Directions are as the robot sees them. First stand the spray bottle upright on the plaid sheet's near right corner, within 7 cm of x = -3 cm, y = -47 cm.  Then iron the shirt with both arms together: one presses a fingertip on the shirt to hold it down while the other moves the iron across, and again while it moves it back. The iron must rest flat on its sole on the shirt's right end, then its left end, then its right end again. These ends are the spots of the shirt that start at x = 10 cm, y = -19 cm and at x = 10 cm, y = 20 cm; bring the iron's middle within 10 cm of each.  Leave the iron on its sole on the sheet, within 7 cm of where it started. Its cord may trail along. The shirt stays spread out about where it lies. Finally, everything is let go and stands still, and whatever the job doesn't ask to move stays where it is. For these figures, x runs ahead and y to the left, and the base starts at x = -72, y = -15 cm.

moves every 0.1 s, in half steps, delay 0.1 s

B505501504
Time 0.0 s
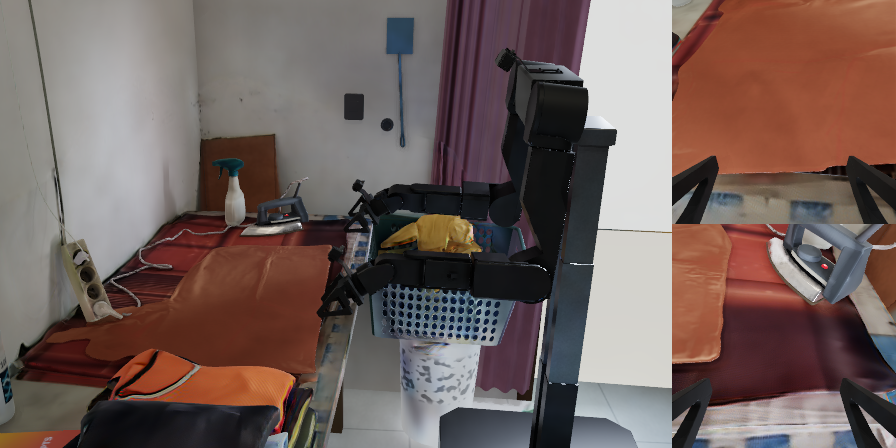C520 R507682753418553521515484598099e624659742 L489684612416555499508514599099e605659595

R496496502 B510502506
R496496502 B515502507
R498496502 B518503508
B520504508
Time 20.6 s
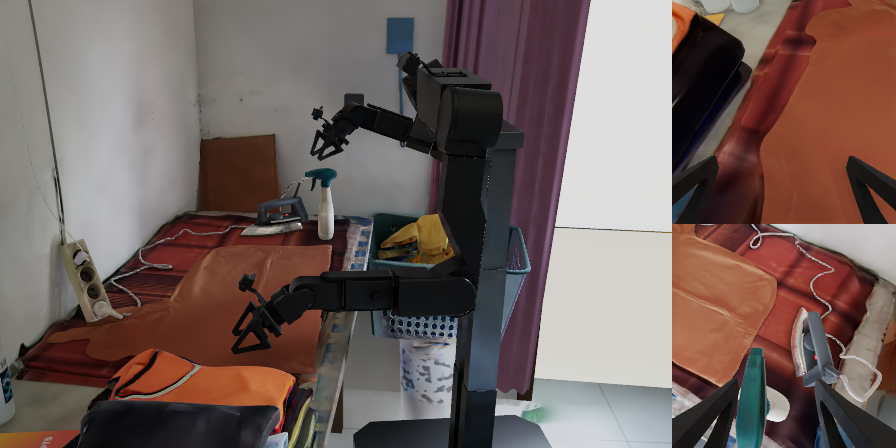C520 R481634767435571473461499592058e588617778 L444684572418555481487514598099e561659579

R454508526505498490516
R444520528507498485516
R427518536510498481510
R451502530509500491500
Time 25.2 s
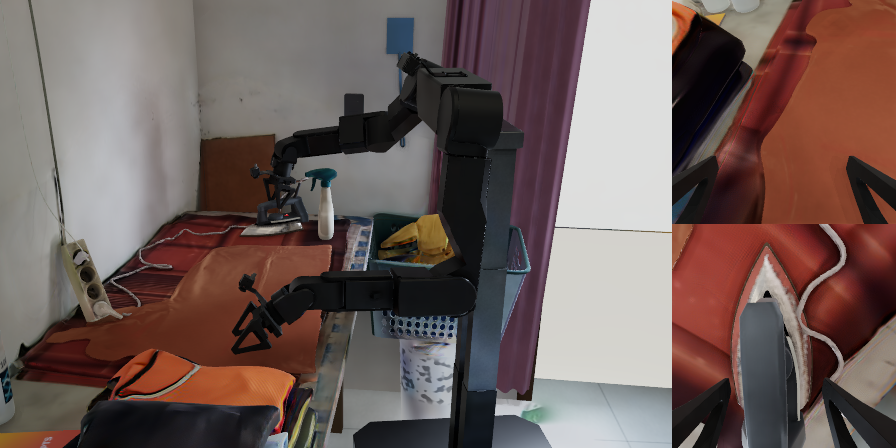C520 R450677778479597489454500589070e534610782 L444684572418555481487514598099e561659579

R499512486500498500480
R501510488500498500490
R501510486
R503510486
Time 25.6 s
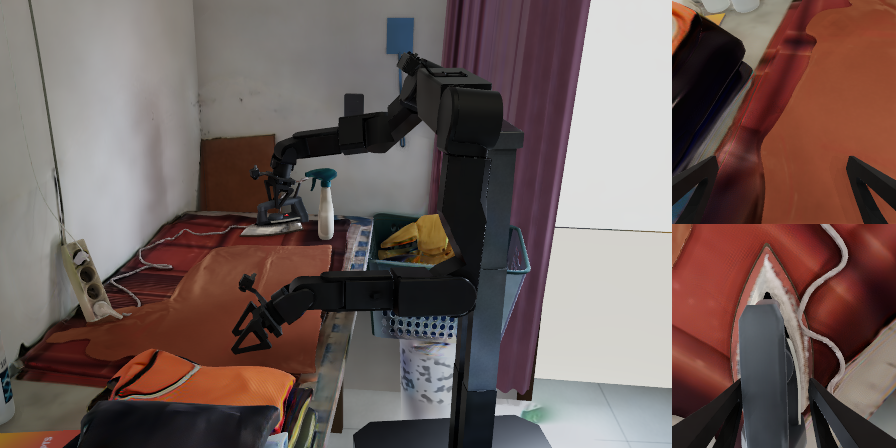C520 R449678778478597489454500589049e534610782 L444684572418555481487514598099e561659579

R501510488
R503508492500498498460
R502504496500498500460
R502504498500500500464
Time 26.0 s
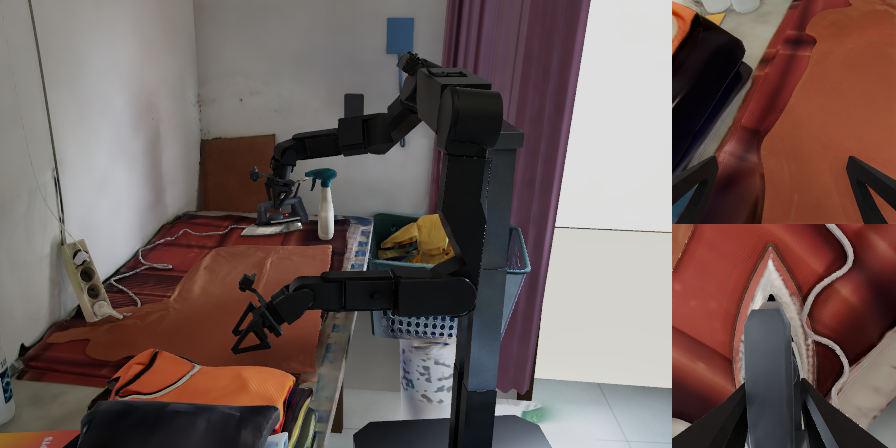C520 R449679777479597489453500588032e533611781 L444684572418555481487514598099e561659579

R502502502502500498473
R500500502500500500473
R502502500500500500473
R504502500
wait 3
R500472500 L508502505502500496460
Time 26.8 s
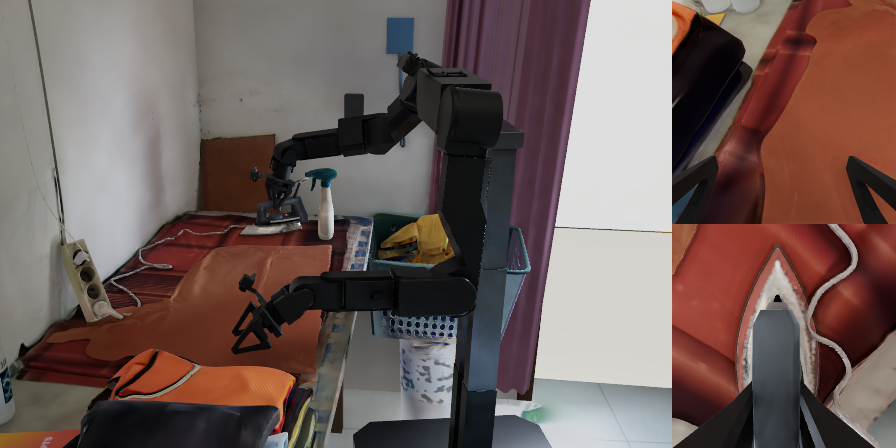C520 R449679776479597488452500588028e534611781 L444684572418555481487514598099e562659579

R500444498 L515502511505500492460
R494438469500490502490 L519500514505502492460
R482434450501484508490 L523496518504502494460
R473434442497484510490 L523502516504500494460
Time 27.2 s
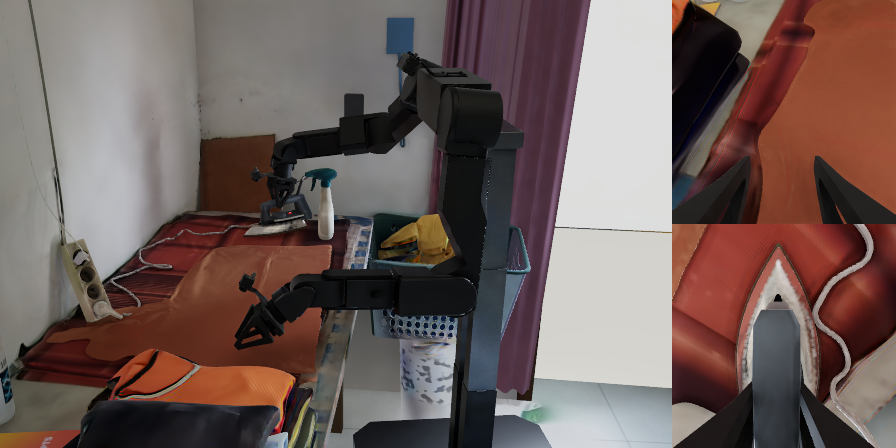C520 R452676773485598490451501587027e534611782 L446684573421559482488513598041e562659579

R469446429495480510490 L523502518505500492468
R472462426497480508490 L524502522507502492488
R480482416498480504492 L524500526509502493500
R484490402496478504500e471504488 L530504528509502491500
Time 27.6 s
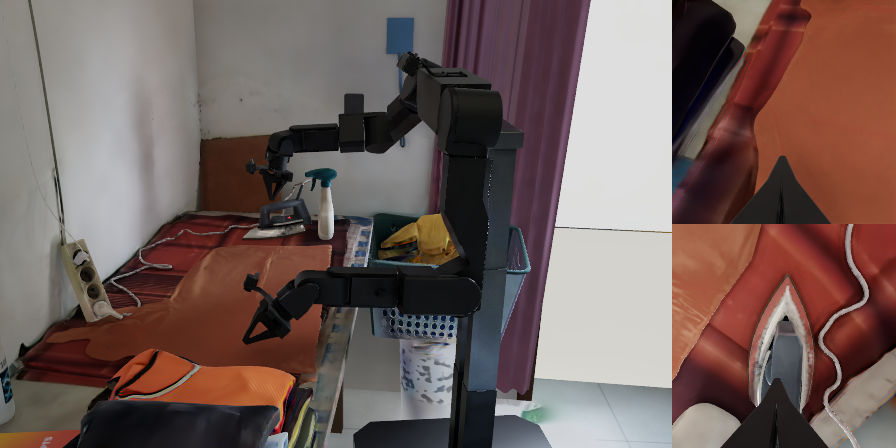C520 R448669763482598488443499582000e532610781 L451685574425565484489512599000e564660579

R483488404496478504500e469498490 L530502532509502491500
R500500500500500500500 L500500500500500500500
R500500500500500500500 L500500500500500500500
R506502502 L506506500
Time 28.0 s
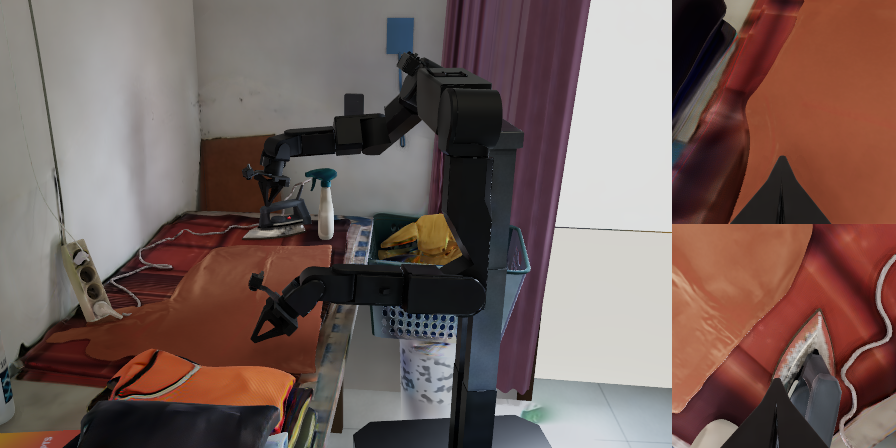C520 R446669752482597486436499577000e529611780 L454686577428568486490510599000e567660580

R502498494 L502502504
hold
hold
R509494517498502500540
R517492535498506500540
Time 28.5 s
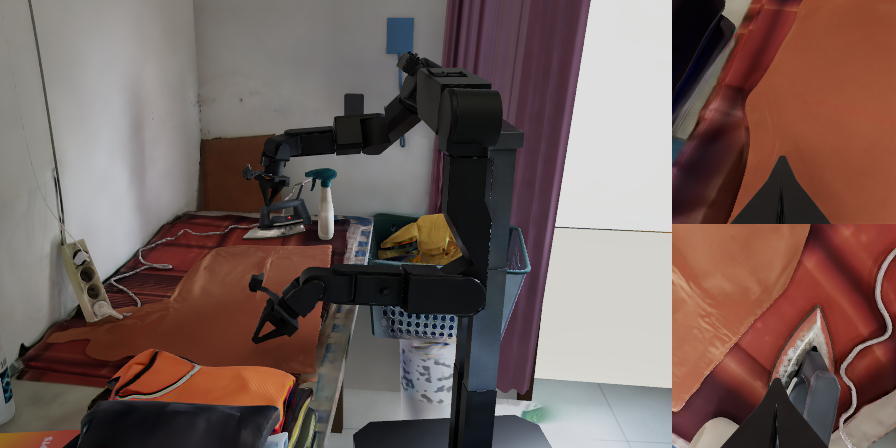C520 R447669752483598486436499577004e529611780 L455686577429569486490510599000e567660580

R525492558498510500540
R531492569500512500540
R530492571500512500528
R531496567498512500514e534460527
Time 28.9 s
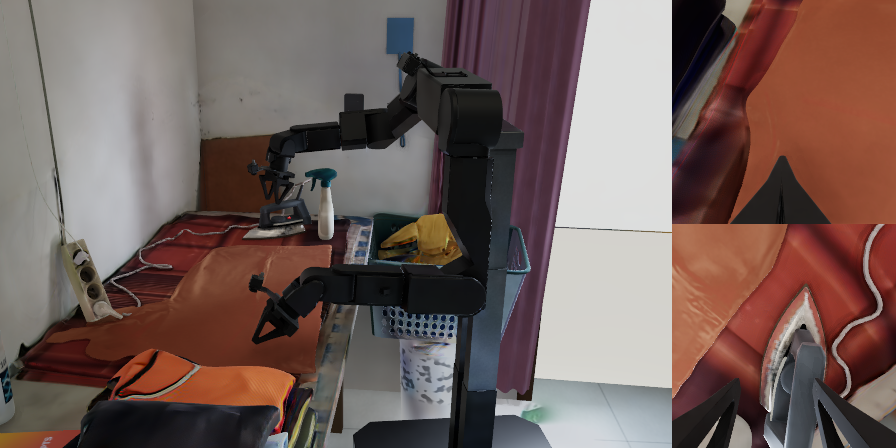C520 R450668761481597487440500580061e533607783 L455686576429569486490510599000e567660580

R522498546498510500500e521470518
R515522535502506498500
R507542517
R509550517500504494500
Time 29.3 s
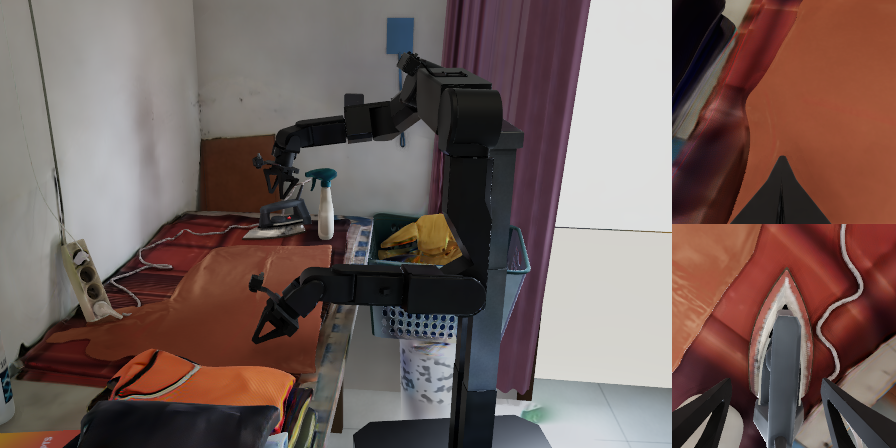C520 R452667768478597487444498583068e537603786 L455686577429569486490510599000e567660580

R506546504498504494500
R502536500
R500528498
R498524498
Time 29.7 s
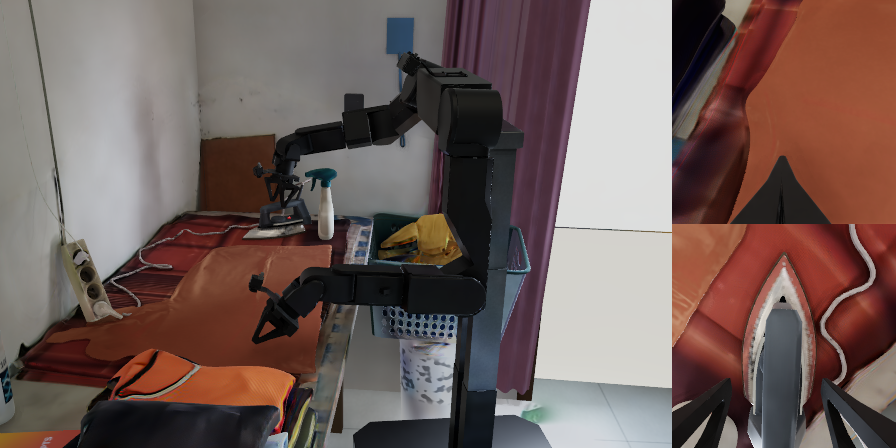C520 R453674769480597487445499584068e536605785 L455686577429569486490510599000e567660580

R498522500
R498522500
R496520500
R494514498
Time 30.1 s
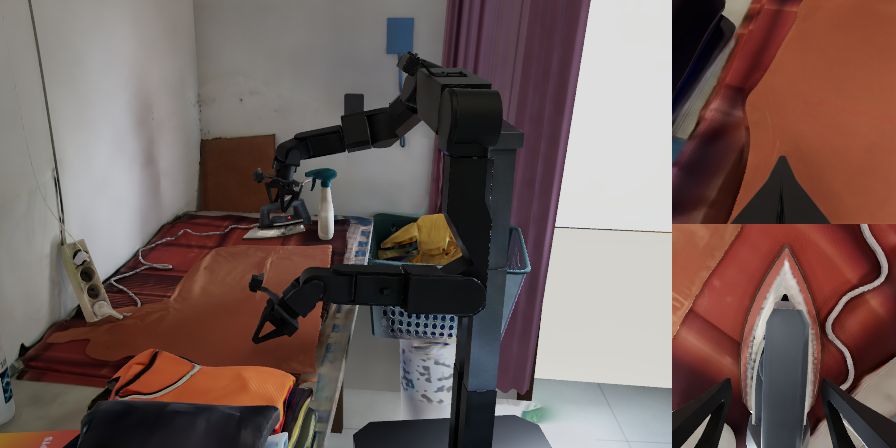C520 R453678769481597488445500584068e535607784 L455686577429569486490510599000e567660580

R494506500498502502481
R494500500498502502481
R496498502500502500489
R496498502
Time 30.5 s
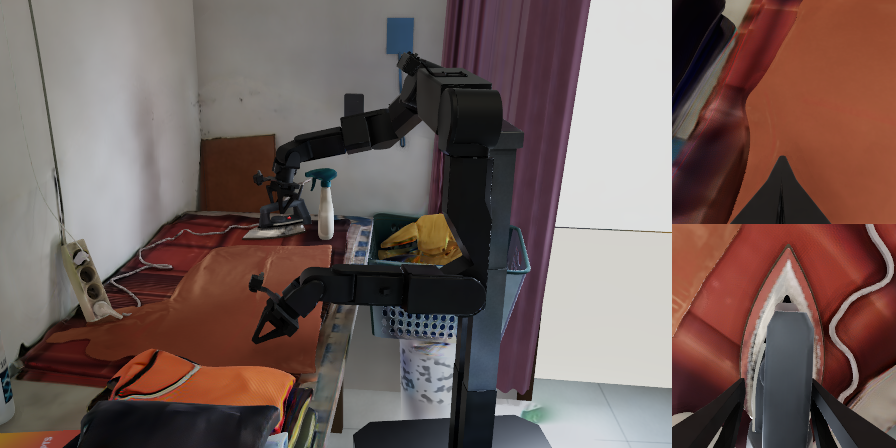C520 R453679769480597487445500584048e535608783 L455686577429569486490510599000e567660580

R496498500
R496498500
R496500500498500500460
R496498500498500500460
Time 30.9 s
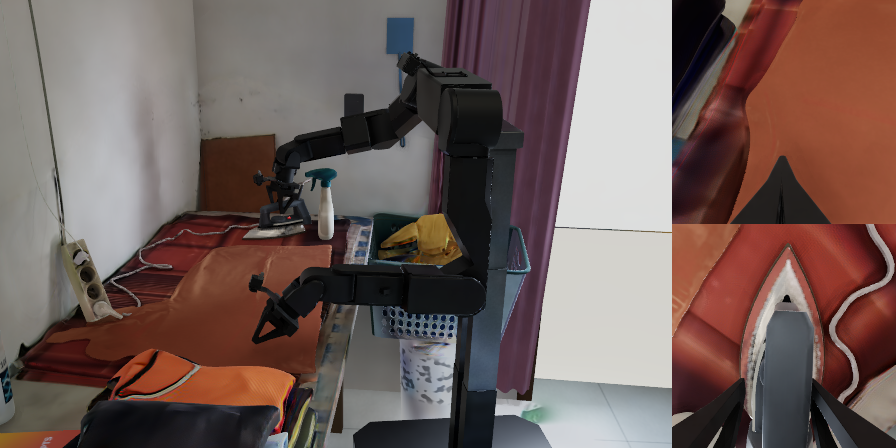C520 R453679769481597487445500584042e535608783 L455686577429569486490510599000e567660580

R498498500500500502465
R498500498500500502474
R502500496500498500474
R502502498500498500474
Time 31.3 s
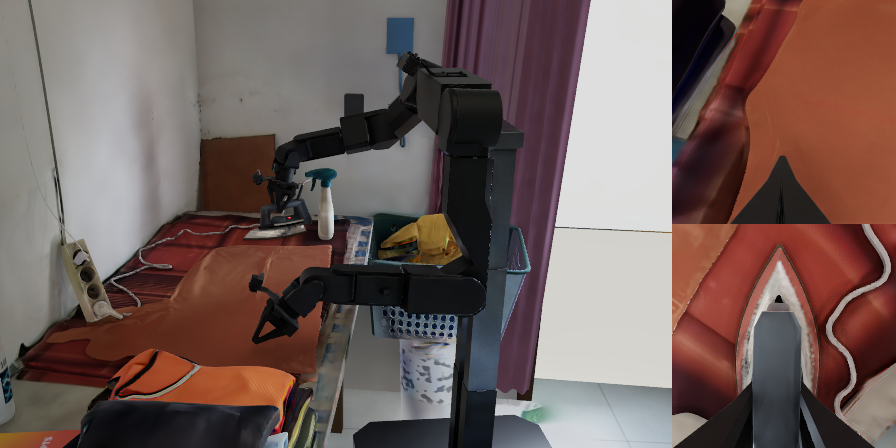C520 R452679769480597487446500584027e534608783 L455686577429569486490510599000e567660580

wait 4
R492472499 L508500505502500498500
R482444497 L513502509502500494500
R480444494 L507498509
R462444469499492508490 L509496513504502498500
R454442446497486508490 L515498517506502496500
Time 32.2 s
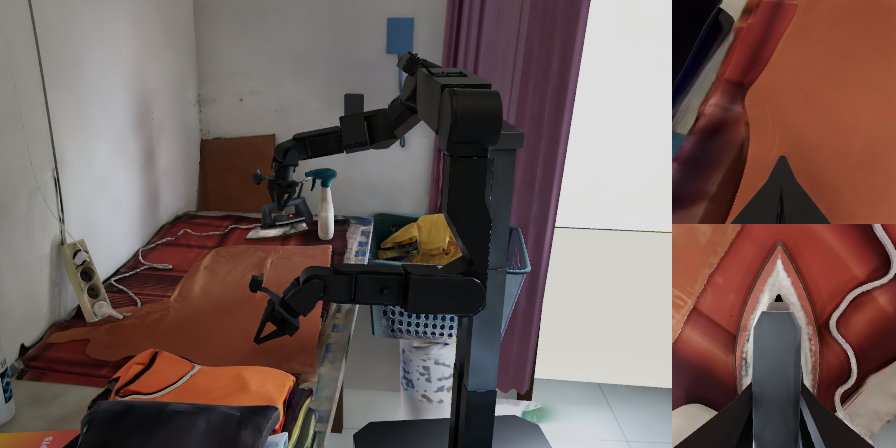C520 R453677768485598488445502583027e533608783 L456687577431571486490509599000e567660580

R448444424495482510490 L517500517506500496500
R451452412495480512490 L519502520506500496500
R459462412495480510490 L520502522506502494500
R462464417497480508490 L520502522506502494500
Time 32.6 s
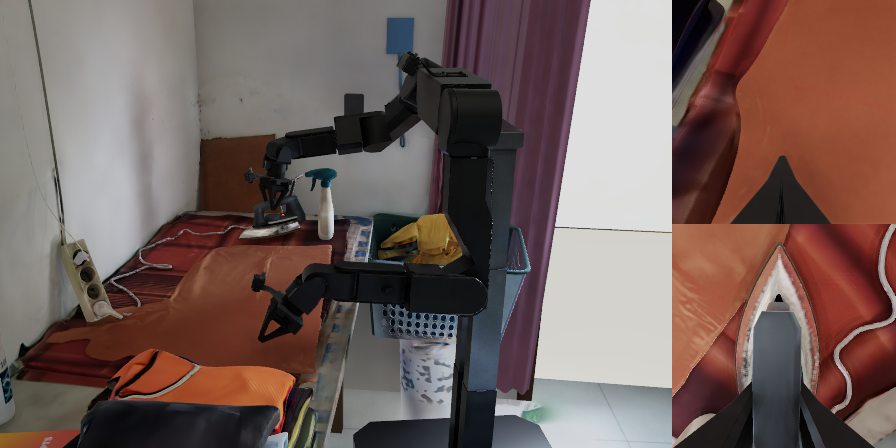C520 R448673756485598485437502578027e529610780 L458687579434574489491507599000e568660581

R466464447499488508490 L513500515
R470462445499488510490 L513504517504500496500
R477464436499484508490e473490492 L519508520506500494500
R476464422499480508490e465490487 L520510522506500494500
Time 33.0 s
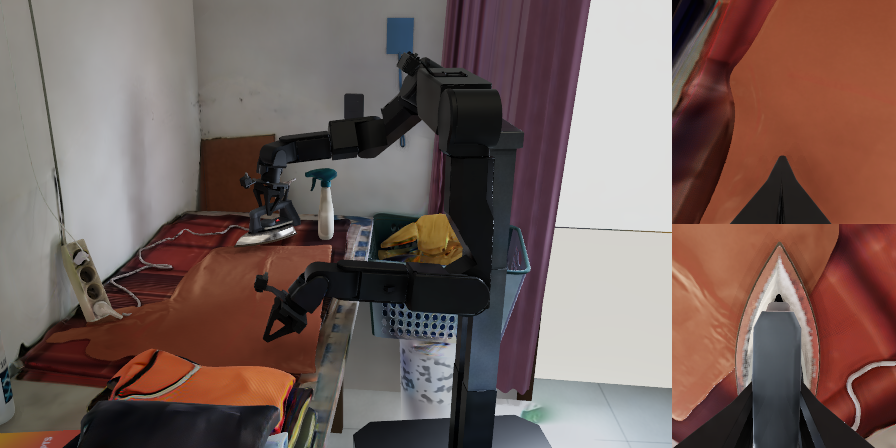C520 R446674745487598484431503572027e524613777 L460688581436577491492505600000e569660581

R477462438497486508490 L515508517504500496500
R481462434495488510490 L511510515504502498500
R490466429495486508490 L511512513
R494468417497482508490 L515520513504500496500
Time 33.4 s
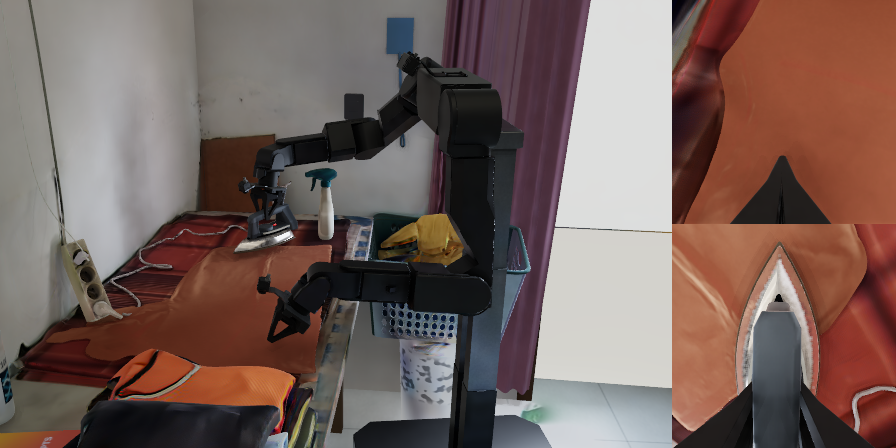C520 R445673734489598483425502566027e520614774 L462689583438578493492503600000e570661582

R491468435497486508490e476486494 L513518511
R493466433495484510490e476482496 L507516513
R499462438499484508490 L507520511
R503464432497486508490 L509526511
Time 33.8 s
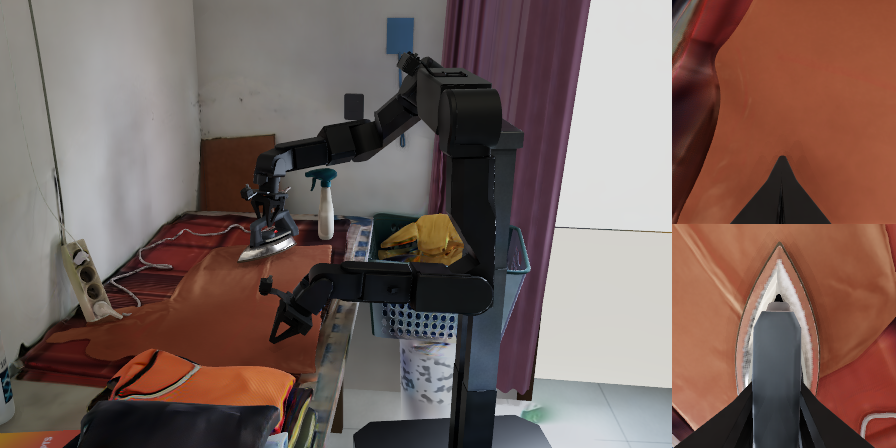C520 R448674721490598482419503558027e517615771 L463690583438578493492502600000e571661583

R498466444497488508490 L511526509502500494500
R499472434495486508490 L511524511502500494500
R501480440497486508490e477490490 L507520511
R503482442497488508490e475486490 L507522511
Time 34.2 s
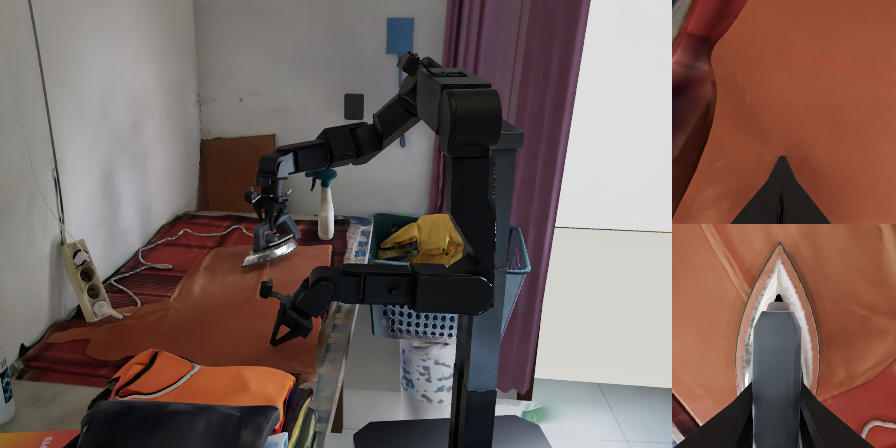C520 R451674711491598481415503553027e515616769 L464692584438579493492502600000e571661583

R500476450498488506490 L507520509
R491470463497492508490 L507518509
R484478475497494508490 L507516511
R483486483497496508490 L507516511
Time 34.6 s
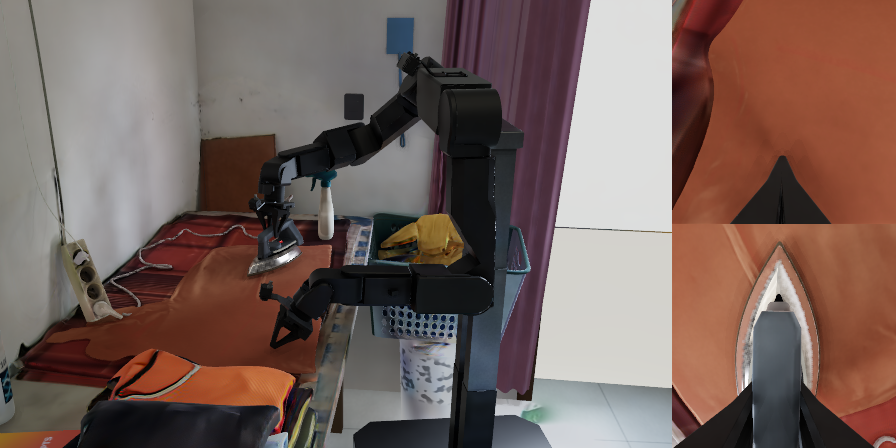C520 R453676705493598480413503548027e513616767 L464693584439579493492502600000e571661583

R483490491497498508490e486484501 L507516511
R485494493e486482501 L507516511
R486496499 L507516511
R490500505 L507516509
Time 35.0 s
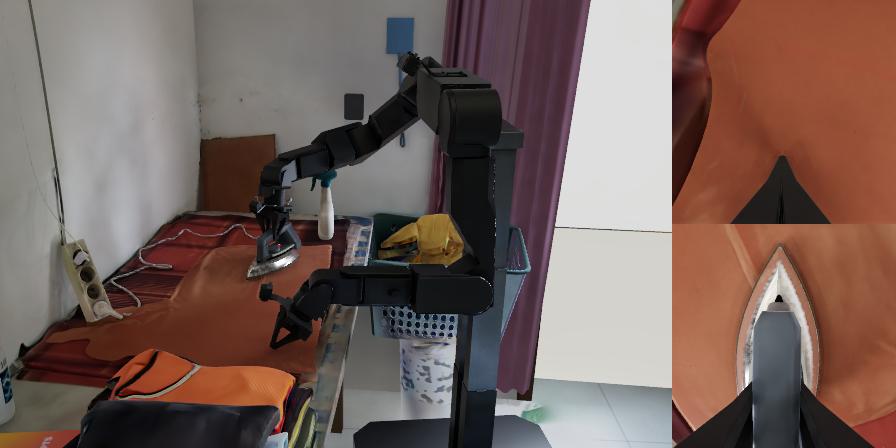C520 R453677701491597479411502546027e511616767 L463694584439579493492502600000e571661583

R492504505 L507516511
R491506507 L507516509
R493504510 L507514509
R493502510 L507512509
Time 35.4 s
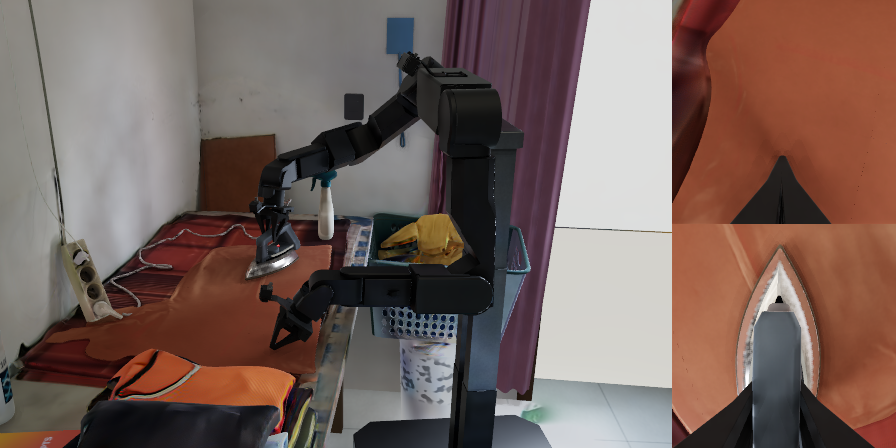C520 R452677701489597478411501546027e511616766 L463694584438578493491502600000e571661583

R493502510 L505510508
R493502510 L505508508
R493502510 L506508506
R493502508 L506508504
R493502508 L506508504
R493502508 L506508504
R491500487 L506512504
R489498467 L506518504
R487498439 L506516504
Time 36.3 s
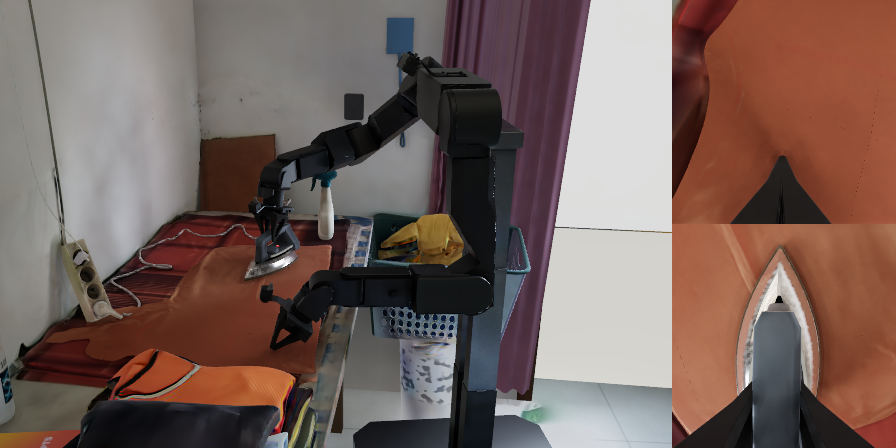C520 R451677700489597479412500547027e510616765 L463695584438578494491501600000e571661583

R490500419 L506516504
R498500426 L506514504
R502502424496494498490 L506514504
R500502424e463506455 L506514504
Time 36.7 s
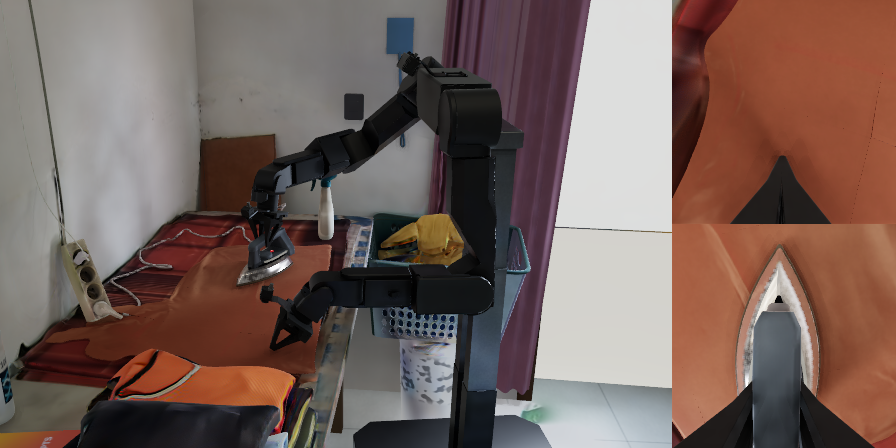C520 R449677689488597479412500548027e505620758 L463695584438578494491501600000e572661583

R496500417e460504449 L506514502
R501500410498494498490 L506514504
R501502408 L506514504
R501502412 L506514504
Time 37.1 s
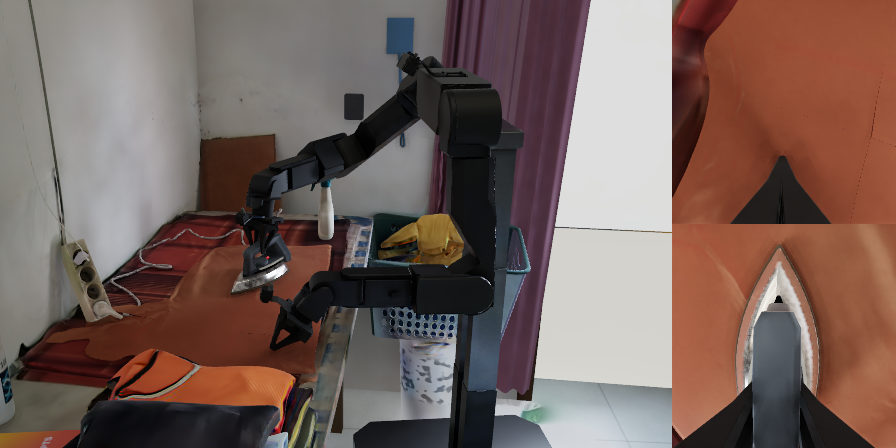C520 R446677677488597479413500549027e499621749 L463695584438578494491501600000e572661584

R501502412 L506514504
R501502414e463498439 L506514504
R501502416e463492439 L506514504
R501502416 L506514504
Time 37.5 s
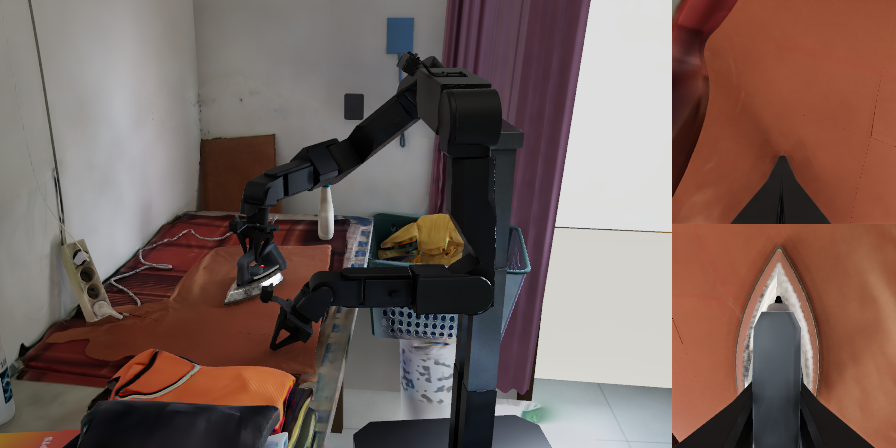C520 R444677662488597479413499548027e493623738 L463695584438578494491501600000e572661584

R503502414 L506514504
R503502416 L506514504
R503502416 L506514504
R500502418 L506514504
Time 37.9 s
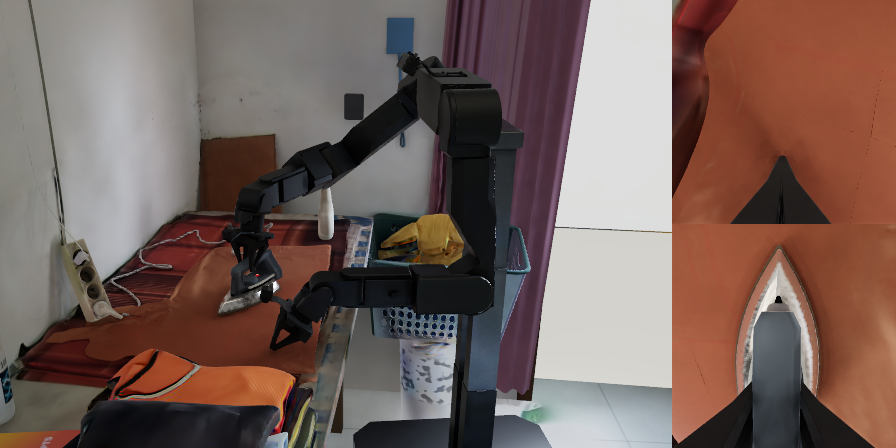C520 R442677648488597479413500548027e488622726 L463695584438578494491501600000e572661584

R502502420e475486430 L506514504
R502502418e476482428 L506514504
R502502420 L506514504
R502502424 L506514504
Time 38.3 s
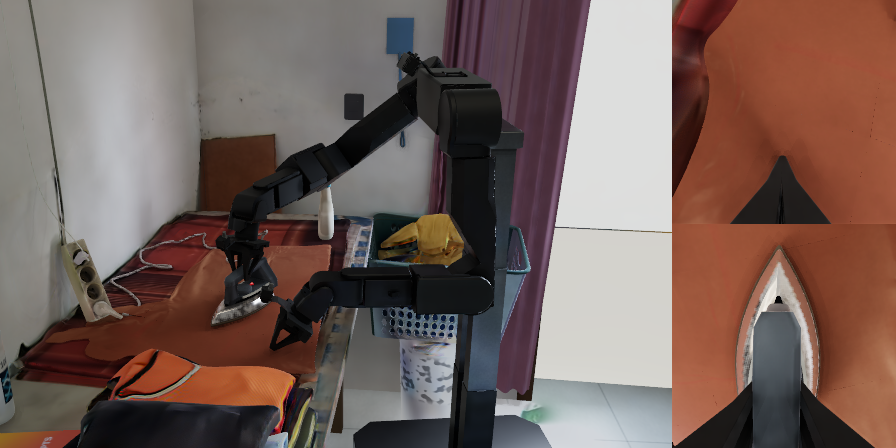C520 R440677635488597479412499548027e484620714 L463695584438578494491501600000e572661584

R506502446 L506514504
R505502456 L506514502
R503502462 L506514504
R503502458 L506514502
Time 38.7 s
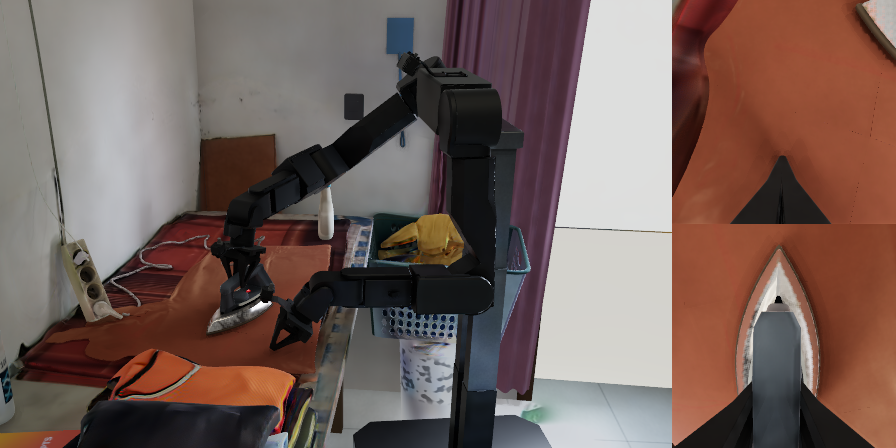C520 R439677625488597479412500548027e482619705 L463695584437578494491501600000e572661584

R507502462 L506514502
R509502467 L506514502
R510502471e494484475 L506514502
R510502471e494484475 L506514502
